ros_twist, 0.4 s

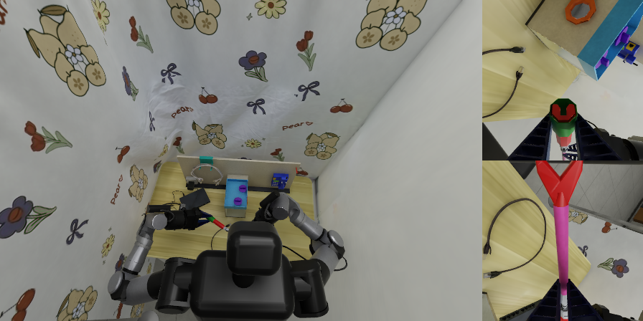R 216 8 219, -36 55 -75, -59 48 64, 9. L 315 162 198, 29 -77 -57, 60 -32 74, 26. Camera -82 22 1413, 52 -1 -85, 2 -100 2

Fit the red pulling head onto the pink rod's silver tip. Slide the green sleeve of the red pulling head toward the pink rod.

right_twist: {linear: {x: 0.011, y: 0.016, z: -0.001}, angular: {x: -0.01, y: 0.01, z: 0.00}}
right_gripper: {position: 0.000}
left_twist: {linear: {x: 0.000, y: 0.000, z: 0.000}, angular: {x: 0.00, y: 0.00, z: 0.00}}
left_gripper: {position: 0.000}
